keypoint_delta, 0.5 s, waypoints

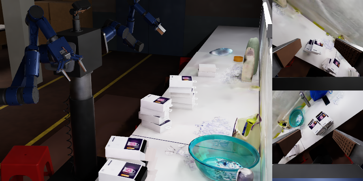R -258 422 1335, 53 82 -20, -76 36 -54, 75. L 200 394 2291, 72 66 -19, 10 -38 -92, 75. Camera 946, 0 34 94, 100 0 0

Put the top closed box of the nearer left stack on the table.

L562494418477532504449533498
